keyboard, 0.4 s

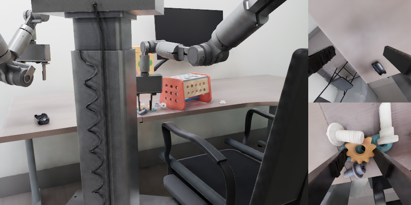R -49 348 1286, -2 100 9, 98 0 18, 50. L -607 199 1342, -2 100 -2, 99 2 -13, 96. Camera 369, 0 24 97, 100 1 0

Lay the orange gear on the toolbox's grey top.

R> d7 r2 s1 x5
